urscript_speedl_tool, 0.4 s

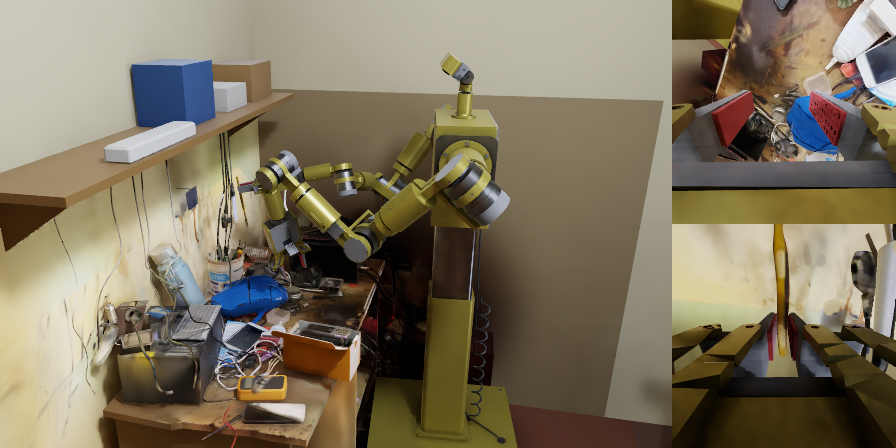R -311 566 1909, -96 24 14, -11 13 -99, 12. L -127 736 1622, 16 91 37, -84 32 -44, 60. Camera 928, 0 34 94, 100 0 0

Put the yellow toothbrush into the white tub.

speedl(in_tool([0.008, -0.003, 0.075, -0.01, -0.16, 0.40]), a=5) # right
rq_move(234) # right
speedl(in_tool([0.000, 0.000, 0.000, 0.00, 0.00, 0.00]), a=5) # left
rq_move(65) # left
